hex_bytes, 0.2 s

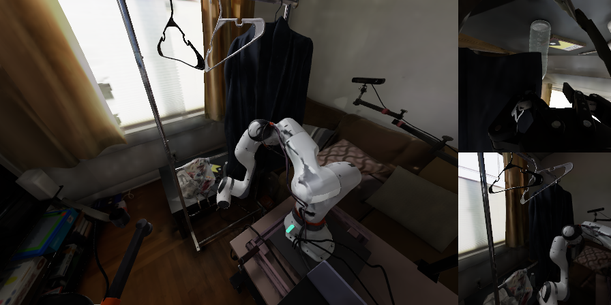R -34 893 838, -1 29 96, -100 9 -4, 56. Camera 1069, 0 62 78, 100 0 0

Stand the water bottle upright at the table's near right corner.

82980A8688667D184A5B4
